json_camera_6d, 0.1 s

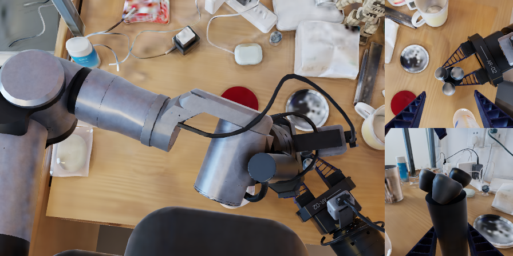R 201 58 1047, -56 -81 20, 83 -55 9, 39. L 179 50 934, 49 7 87, 15 97 -16, 68. Camera 1119, 0 -16 -99
{"right": {"position": [0.201, 0.058, 1.047], "rotation": [-0.037, -0.212, -0.977, 0.830, -0.551, 0.088], "gripper": 0.039}, "left": {"position": [0.179, 0.050, 0.934], "rotation": [0.856, -0.212, -0.471, 0.152, 0.975, -0.162], "gripper": 0.068}}

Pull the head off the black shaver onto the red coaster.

{"right": {"position": [0.201, 0.058, 1.047], "rotation": [-0.036, -0.211, -0.977, 0.831, -0.550, 0.088], "gripper": 0.000}, "left": {"position": [0.180, 0.049, 0.936], "rotation": [0.857, -0.212, -0.470, 0.153, 0.975, -0.162], "gripper": 0.068}}
